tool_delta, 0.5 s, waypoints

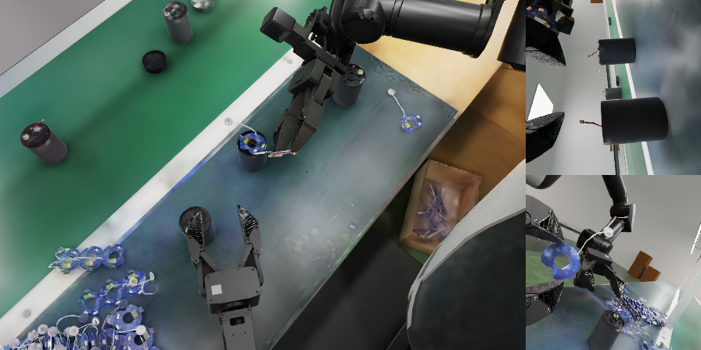R 40 615 310, -36 8 -93, -44 86 25, 49. L -73 660 215, -20 17 96, -98 -9 -18, 59. Camera 792, 0 92 39, 100 0 0

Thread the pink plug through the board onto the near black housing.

R500500500500500500494 L441383522510502495501
